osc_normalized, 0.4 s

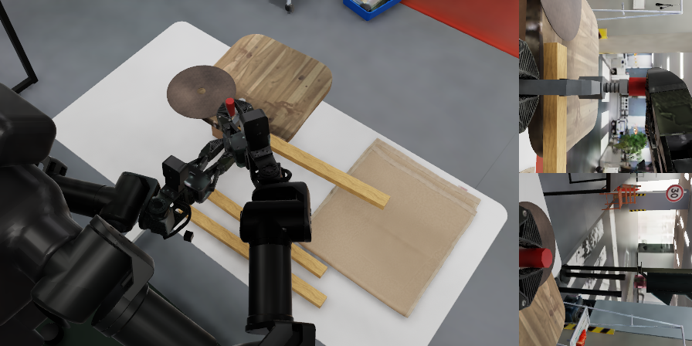R 493 -53 329, 49 85 -17, 87 -50 2, 19. L 476 -59 205, 99 9 -7, 9 -100 0, 14. Camera -68 -611 1270, 41 35 -84, 64 -77 -1

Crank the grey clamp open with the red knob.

[-0.001, -0.003, 0.001, 0.000, 0.000, 0.000, -0.15, 0.000, -0.001, 0.003, 0.000, 0.000, 0.000, 1.00]
